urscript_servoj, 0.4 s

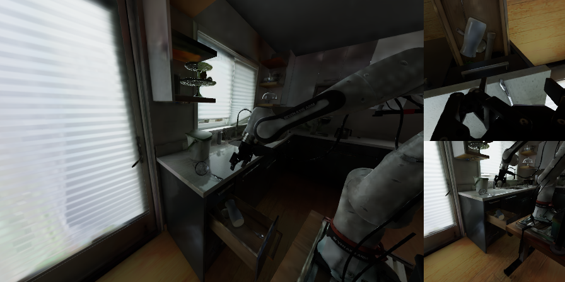R joints 7 -24 9 -148 14 140 8, 443 150 134, 21 15 -97, 1 99 16, 88. Camera 63 627 469, 76 -58 -29, -60 -80 3
servoj([0.1288, -0.4108, 0.1624, -2.5878, 0.2433, 2.4363, 0.1393])
rq_move(2)

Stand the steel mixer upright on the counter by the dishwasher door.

servoj([0.0609, -0.3188, 0.2301, -2.6817, 0.1646, 2.6405, 0.2718])
